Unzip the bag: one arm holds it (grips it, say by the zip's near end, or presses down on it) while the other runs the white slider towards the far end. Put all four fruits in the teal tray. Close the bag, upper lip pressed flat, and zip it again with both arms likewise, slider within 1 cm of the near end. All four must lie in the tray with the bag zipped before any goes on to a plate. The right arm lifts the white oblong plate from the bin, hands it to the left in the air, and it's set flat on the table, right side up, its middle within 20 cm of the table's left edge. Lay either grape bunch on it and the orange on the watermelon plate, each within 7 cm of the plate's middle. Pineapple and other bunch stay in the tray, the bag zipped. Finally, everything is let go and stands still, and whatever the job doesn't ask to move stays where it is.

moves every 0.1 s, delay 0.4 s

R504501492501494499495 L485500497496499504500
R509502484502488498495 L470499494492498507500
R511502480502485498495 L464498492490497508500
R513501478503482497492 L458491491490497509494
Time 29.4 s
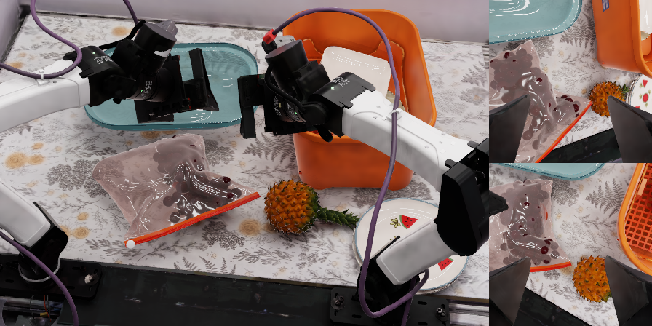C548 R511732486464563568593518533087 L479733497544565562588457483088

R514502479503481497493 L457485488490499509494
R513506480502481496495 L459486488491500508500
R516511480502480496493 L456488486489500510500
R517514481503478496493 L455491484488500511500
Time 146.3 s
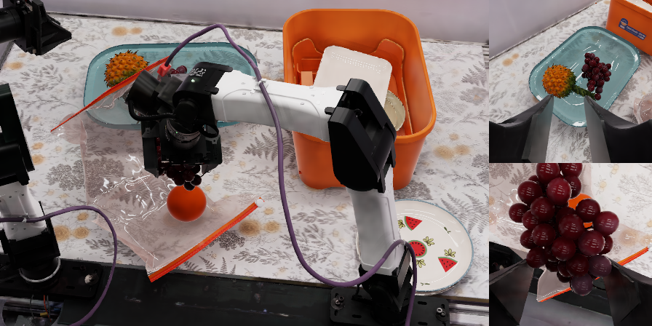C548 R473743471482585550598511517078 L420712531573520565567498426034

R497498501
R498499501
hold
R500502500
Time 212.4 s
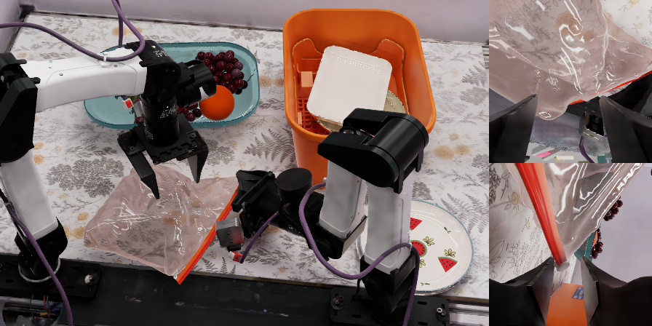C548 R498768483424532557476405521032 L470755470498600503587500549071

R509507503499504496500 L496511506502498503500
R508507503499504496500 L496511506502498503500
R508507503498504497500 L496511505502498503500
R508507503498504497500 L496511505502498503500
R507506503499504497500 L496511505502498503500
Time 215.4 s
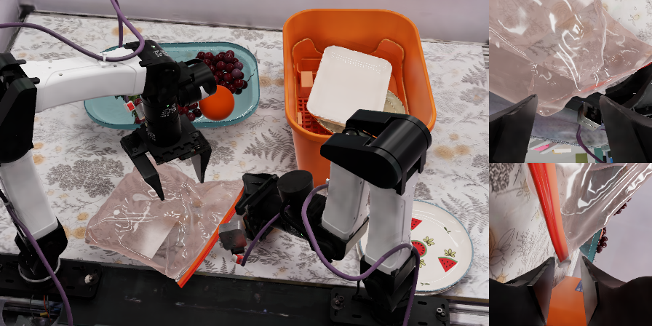C548 R501770484428536560471407522031 L472754468502600500587498550071

R490493497500495505500 L486514510505499509500
R489493497501494505500 L486514510505499509500
R490493497501495505500 L485514510505499509500
R490492497501495505514 L487507509505499509500
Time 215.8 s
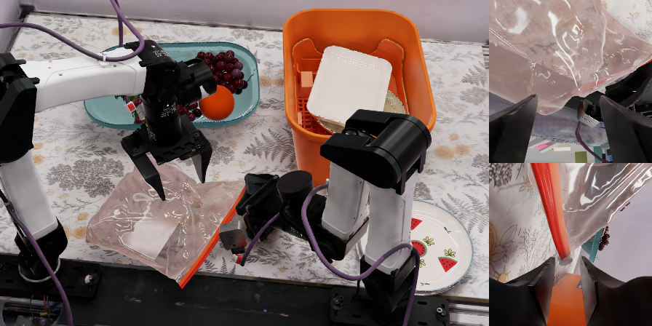C548 R502771484430537561471407523030 L473754468503600500587497550071

R490492497501495504509 L489500508505500509500
R489491497501495505517 L490493507505500509500
R487488498502495506508 L490488506505499509500
R487482499503493507508 L485488504504493509500
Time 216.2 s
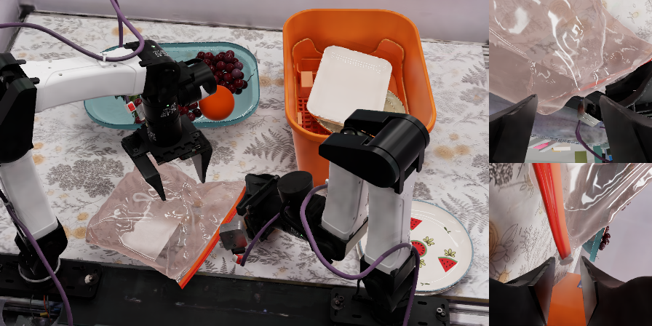C548 R502771484430537561471407523033 L473754468503600500587497550071

R489472502505492508500 L482487500502487507500
R493469504506493508500 L477489498500482506500
R496469505507494507500 L476488497500480505500
R495471504508494506500 L476488497500480504500
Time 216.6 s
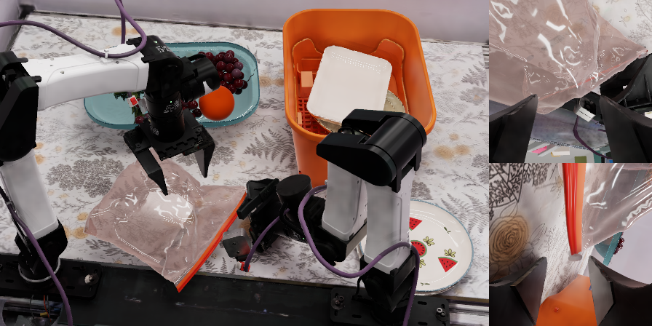C548 R503778481430546555465411529050 L474752471501600504586497551071

R494474505509496505500 L478490498500485504500
R494473506510496505500 L477493497500485505500
R494471508511496506500 L476495497499485505500
R496470509511496506500 L475495496499484505500
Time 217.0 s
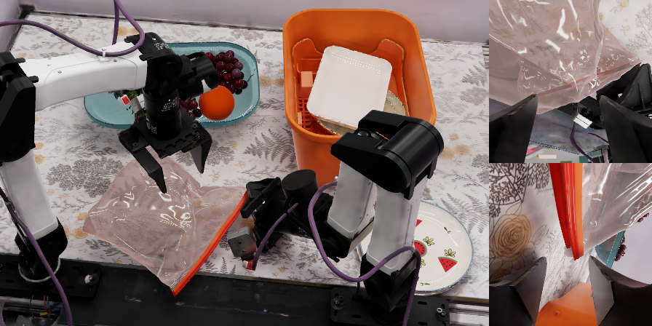C548 R504777480427547550464412531050 L472750471499600504579498562071

R496468510511496506500 L474495496499484505500
R494469509511497506500 L476496495498488505500
R492470510512498506500 L479498494498492506500
R491472510512499506500 L481499494498495506500
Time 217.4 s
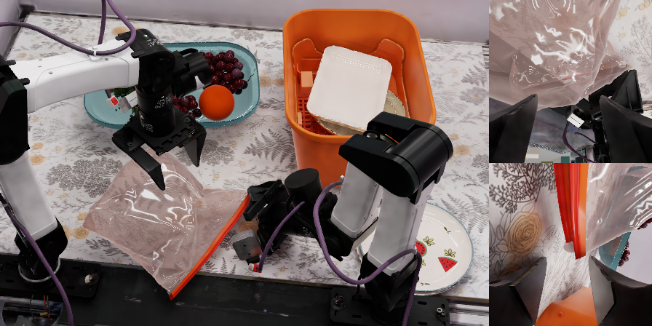C548 R505778479426549546462413532050 L470749472499600505571497571071

R492472511512499507500 L482500494498496506500
R492471511512500507500 L483500494498497505500
R492472511511500507500 L483500494498497505500
R492473511510500507500 L484499495499498505500
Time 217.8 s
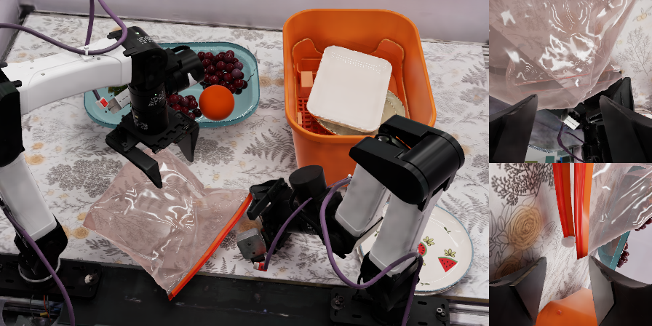C548 R506777478425550544461414531050 L469748472499600505565497576071

R493476510509501507500 L488499496499499504500
R494480509507501506500 L493499498
R496485507505501504500 L497500499
R498491505503501502500
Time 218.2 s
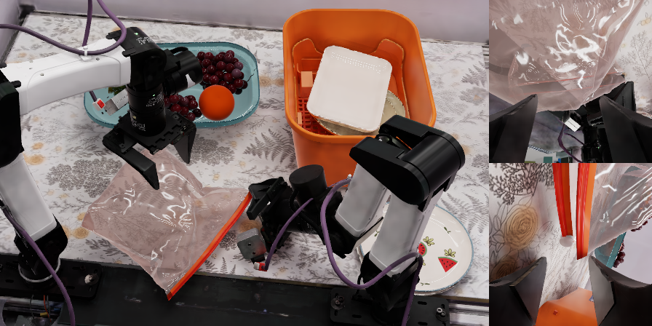C548 R505775479424547545461412527050 L466748471496600504564500577071

R499495504
R499497503 L502501501
R500499503 L502501501
R500499502 L502501501
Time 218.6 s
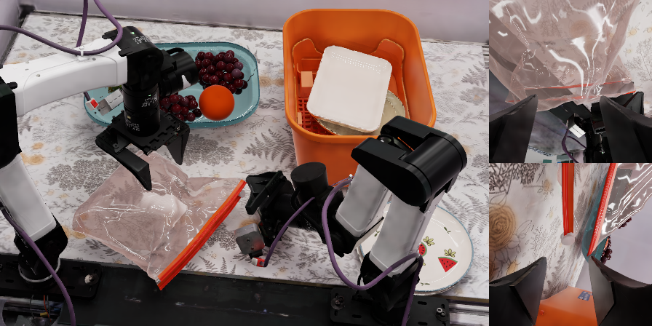C548 R504771480422542547465409523050 L464747470494600503563502578071

R499499502 L502501501
L502501501
L502501501
L502501501
